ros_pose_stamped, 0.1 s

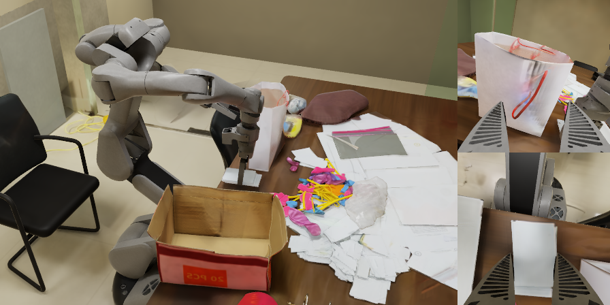R 388 80 47, -8 -2 -100, -18 98 -1, 81. L 298 266 215, 93 2 -36, 14 -94 30, 119. Camera 902 -1456 1265, -29 77 -56, 94 35 0
right_pose: {position: {x: 0.3881, y: 0.0797, z: 0.0465}, orientation: {x: 0.092, y: -0.995, z: 0.007, w: 0.043}}
right_gripper: {position: 0.0812}
left_pose: {position: {x: 0.2984, y: 0.2663, z: 0.2154}, orientation: {x: 0.813, y: 0.144, z: 0.557, w: 0.088}}
left_gripper: {position: 0.1190}

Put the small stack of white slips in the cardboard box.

right_pose: {position: {x: 0.3901, y: 0.0780, z: 0.0646}, orientation: {x: 0.090, y: -0.995, z: 0.005, w: 0.043}}
right_gripper: {position: 0.0557}
left_gripper: {position: 0.1188}
